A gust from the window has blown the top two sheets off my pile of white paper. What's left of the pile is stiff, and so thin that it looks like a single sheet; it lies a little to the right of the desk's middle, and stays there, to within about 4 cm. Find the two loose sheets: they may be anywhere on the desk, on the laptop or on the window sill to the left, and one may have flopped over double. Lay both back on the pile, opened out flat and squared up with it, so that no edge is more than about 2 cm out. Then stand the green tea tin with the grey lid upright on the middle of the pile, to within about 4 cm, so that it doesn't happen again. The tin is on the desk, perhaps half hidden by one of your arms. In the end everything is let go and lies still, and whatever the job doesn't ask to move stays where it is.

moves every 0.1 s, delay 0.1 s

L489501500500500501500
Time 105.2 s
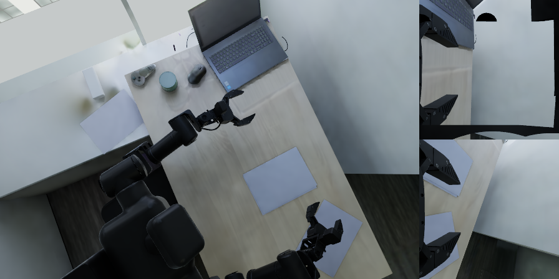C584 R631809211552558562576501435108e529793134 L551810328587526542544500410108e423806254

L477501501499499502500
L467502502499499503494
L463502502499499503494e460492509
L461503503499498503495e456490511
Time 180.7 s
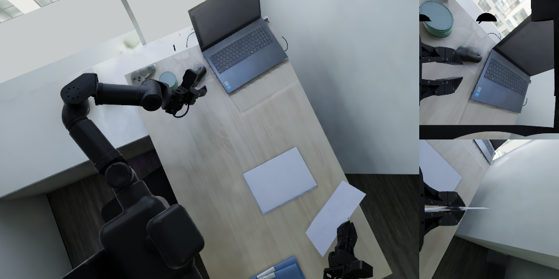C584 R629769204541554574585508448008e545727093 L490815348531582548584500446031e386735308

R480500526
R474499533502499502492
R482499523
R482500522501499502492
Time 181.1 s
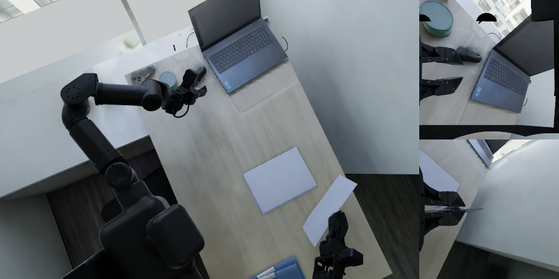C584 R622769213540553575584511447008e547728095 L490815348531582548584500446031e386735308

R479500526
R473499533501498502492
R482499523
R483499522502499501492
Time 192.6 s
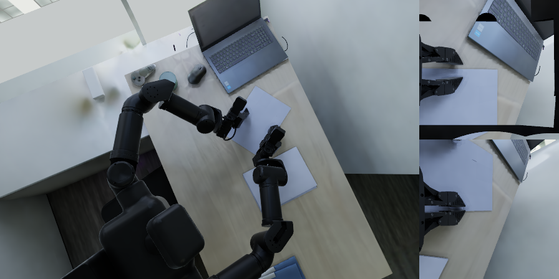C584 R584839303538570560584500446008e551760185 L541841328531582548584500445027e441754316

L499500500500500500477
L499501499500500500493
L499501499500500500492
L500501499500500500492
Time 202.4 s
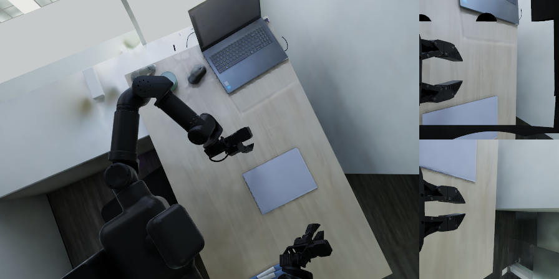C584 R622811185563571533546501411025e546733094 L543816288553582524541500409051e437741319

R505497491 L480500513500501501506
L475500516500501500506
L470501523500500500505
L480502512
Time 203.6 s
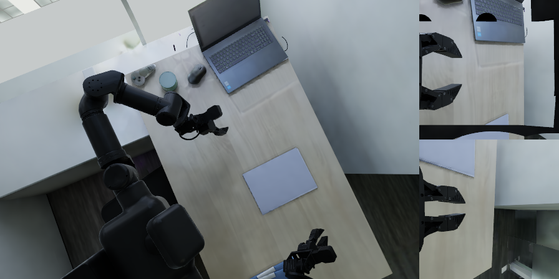C584 R623810183563571532545500411025e545731092 L514817309553582522539500408068e400737314

L482499514500500500506
L476499518500501500506
L470500524500501500505
L481499515
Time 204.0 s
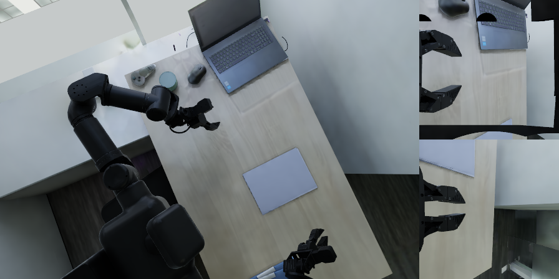C584 R623810183563571532545500411025e545731092 L505817315554582521537499407074e389737309

L481499517501499500506
L476499519500501500506
L470500523500500501505
L481500517
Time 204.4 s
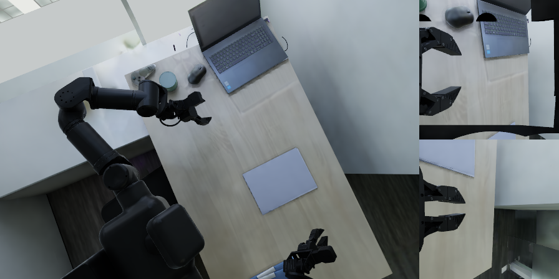C584 R623810183563571532545500411025e545731092 L495817322554582521537500407079e381736303

L481500516500500500506
L475500519500501500506
L468501526500499500505
L480501515
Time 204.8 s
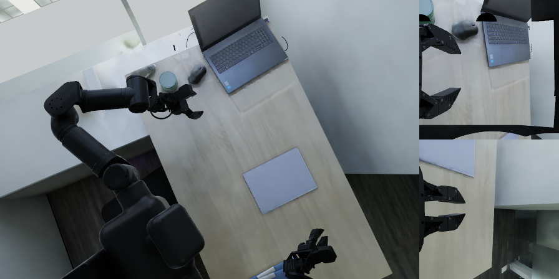C584 R623810183563571532545500411025e545731092 L486816329555581520535500407085e374736298

L478502516500500501506
L474501518500501501506
L467501525500499501505
L479501516
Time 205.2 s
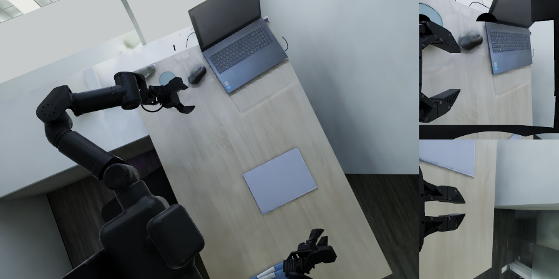C584 R623810183563571532545500411025e545731092 L477817336554582520535500406091e369735293

L479501517500500500506
L475501519500501500505
L467502525500499501505
L479501516
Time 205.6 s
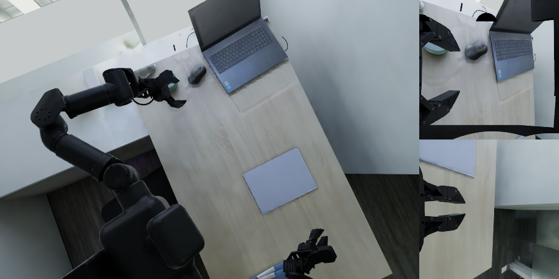C584 R623810183563571532545500411025e545731092 L467817343554582519534500406096e366733289

L479502516500500500506
L475503519500501500506
L469505523500499501505
L479504515
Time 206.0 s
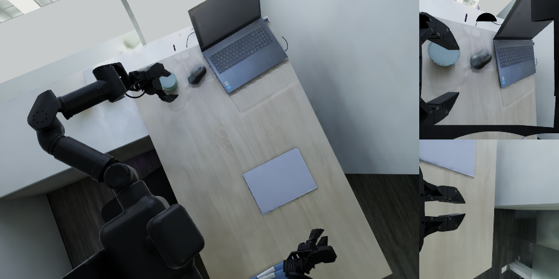C584 R623810183563571532545500411025e545731092 L459817351555581519533500406102e365732287

L482506511499500500506
L484508510499500500505
L483509511499499501505
L487507508
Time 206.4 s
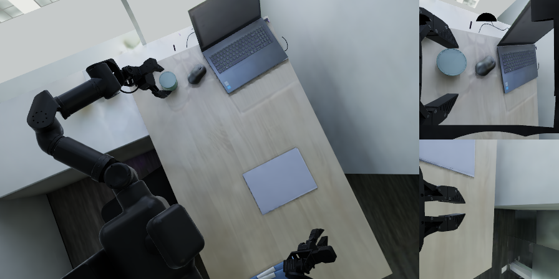C584 R623810183563571532545500411025e545731092 L453819355555581519533500406106e365732286

L490506506
L492506504
L493505504
L493505504
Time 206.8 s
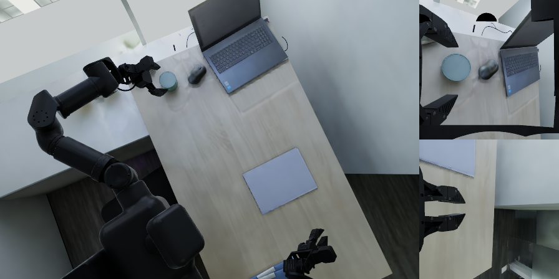C584 R623810183563571532545500411025e545731092 L449820357555581519533500406108e365732286

L493505504
L493505503
L496504502
L498502500
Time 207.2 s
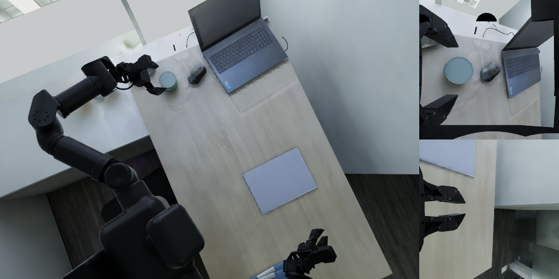C584 R623810183563571532545500411025e545731092 L447821359555582519533500406108e365732287

hold
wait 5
L503508501
L506515502
L508523502
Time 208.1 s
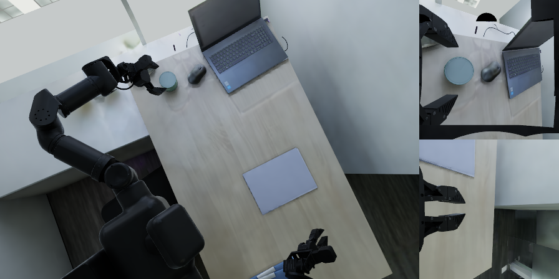C584 R623810183563571532545500411025e545731092 L448824359554582519533500406108e366732288

L508524503
L507523502
L504514502
L503511502
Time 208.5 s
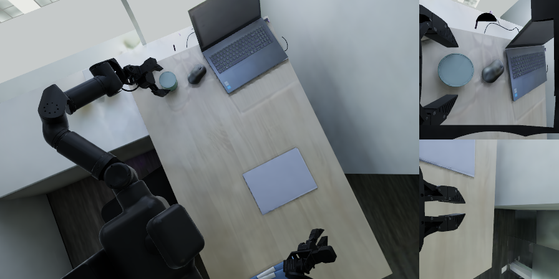C584 R623810183563571532545500411025e545731092 L451833359554582518533499405108e370735293

L504510503
L504511502
L502509502
L502508502
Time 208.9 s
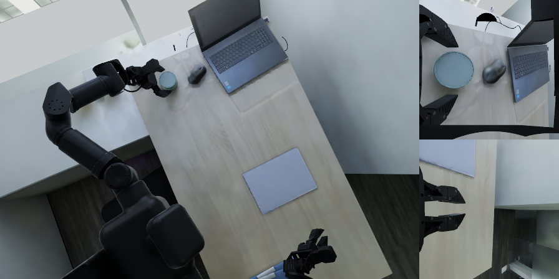C584 R623810183563571532545500411025e545731092 L452837360554582518533499405108e371736295

L502507502
L503507502
L502507502
L502505501
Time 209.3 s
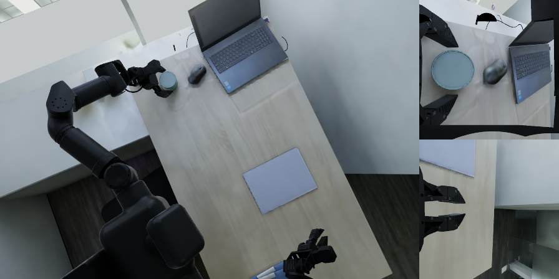C584 R623810183563571532545500411025e545731092 L453839360554582518533499405108e373736296

L501502501501500500460
L501500501501500500460
L500500501500500500460
L500500501500500500460
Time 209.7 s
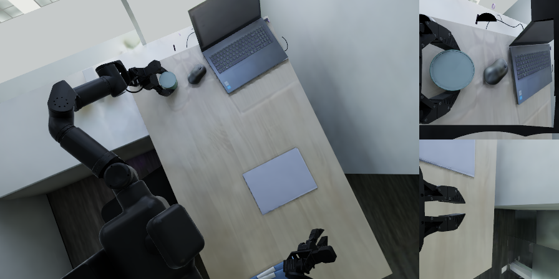C584 R623810183563571532545500411025e545731092 L453840360554582519533500405082e373736297

L500500501500500500460
L500500501500500500460
L500500500500500500460
hold
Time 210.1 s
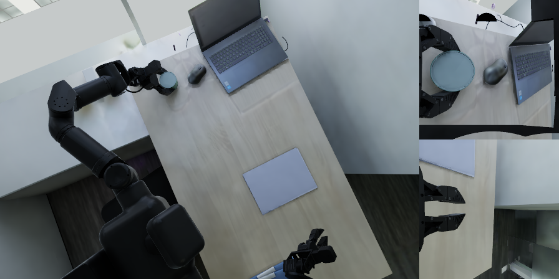C584 R623810183563571532545500411025e545731092 L453840361554582519533500405082e373736296

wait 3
L502488498500501500490
L504477496500502500490
L513462492501503499490
L519457486501504499490
L526469481501505499490
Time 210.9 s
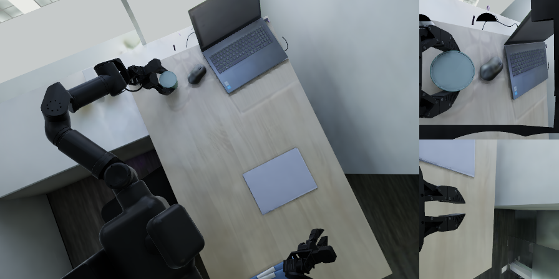C584 R623810183563571532545500411025e545731092 L457828357554582517529500404082e371734294

L529485477500504499490
L528495474500504500490
L529496474500504500490
L530498474500503499490
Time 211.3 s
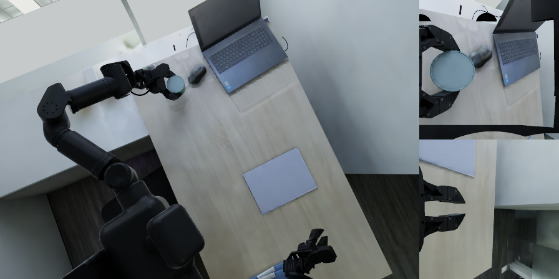C584 R623810183563571532545500411025e545731092 L467825348555582514525500403082e371733294

L530499474500503499490
L520500481
L520499482500503500490
L523499479500503500490
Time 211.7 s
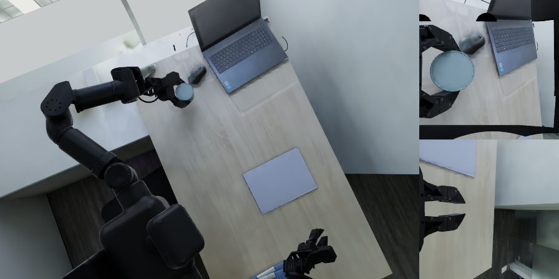C584 R623810183563571532545500411025e545731092 L476825341556582513522500403082e373734296

L530498473500504499490e510507510
L521498482
L521498481500503500490
L524499479
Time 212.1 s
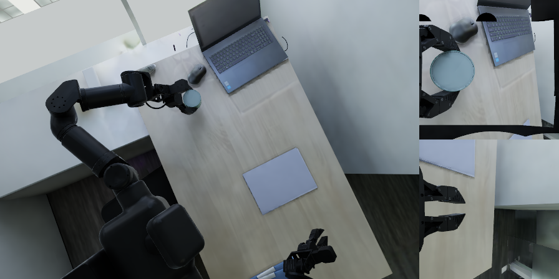C584 R623810183563571532545500411025e545731092 L485825332556582511519500402082e377735300

L530498473500504499490
L520499481500503499490
L519499482500502500490
L524499479500502500490
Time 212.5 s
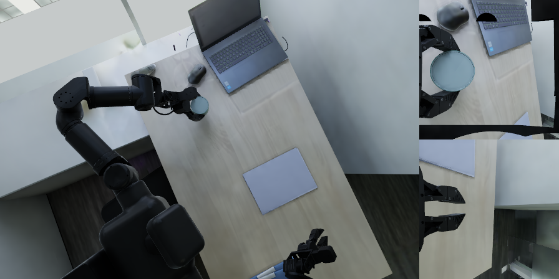C584 R623810183563571532545500411025e545731092 L493825325557582509516500401082e381736304

L530499472500504499490
L520499482
L520499482500503500490
L524499479
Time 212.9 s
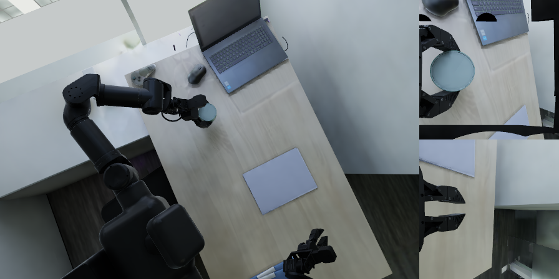C584 R623810183563571532545500411025e545731092 L503825316557582507513500401082e389737309

L529499474500503500490
L519499482500503499490
L520498483500503499490
L523500479500502500490
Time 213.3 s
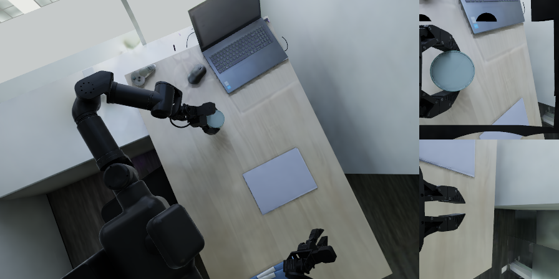C584 R623810183563571532545500411025e545731092 L512825308557582506509500400082e398738314

L529499474500503500490
L518500484
L519500484500502499490
L524500480500502499490
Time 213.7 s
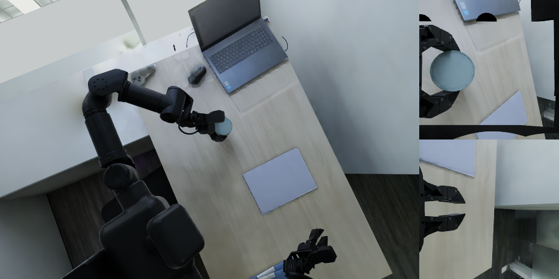C584 R623810183563571532545500411025e545731092 L520825300557582504506500400082e407738317

L529500474499503500490
L519499484
L520498486500502499490
L524500481501502499490
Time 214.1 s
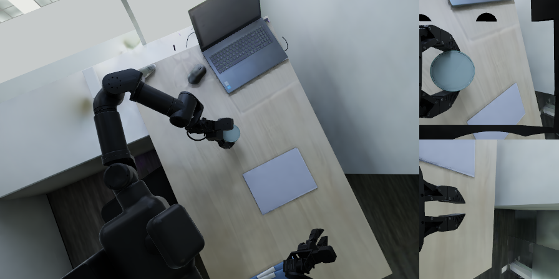C584 R623810183563571532545500411025e545731092 L530825292557582501503500400082e419739319

L529499475500503499490
L520499483
L520498485500501500490
L525499481500502500490
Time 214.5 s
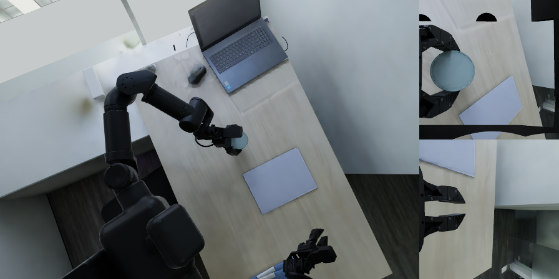C584 R623810183563571532545500411025e545731092 L539825284557582500500500400082e430740320

L530498475500503499490
L520499485
L520499483500502500490
L525500480
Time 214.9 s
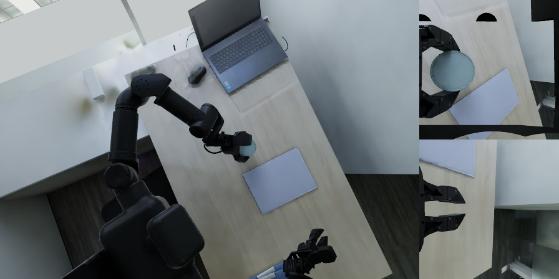C584 R623810183563571532545500411025e545731092 L548825275557582498496500400082e442741318

L529498475500503499490
L519499485
L520499485500501499490
L525500479499502500490
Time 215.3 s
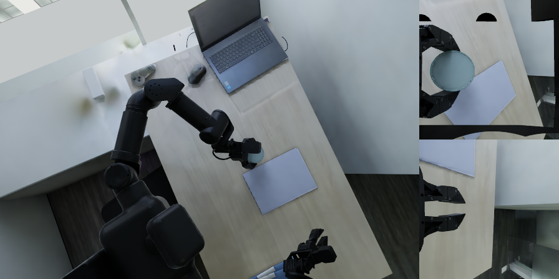C584 R623810183563571532545500411025e545731092 L556825268557582497493501400082e453742315

L530498473499503500490
L520499485
L519499485500501499490
L524500481500502500490
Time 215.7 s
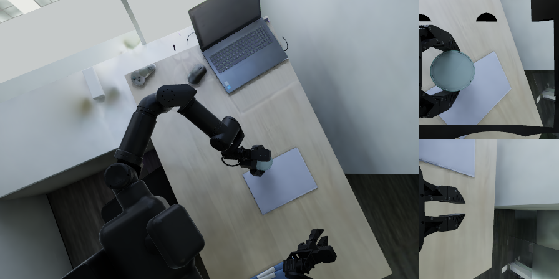C584 R623810183563571532545500411025e545731092 L566825260557582495490500400082e463743310

L529499473
L520498484500501499490
L520499485500502499490
L525500480
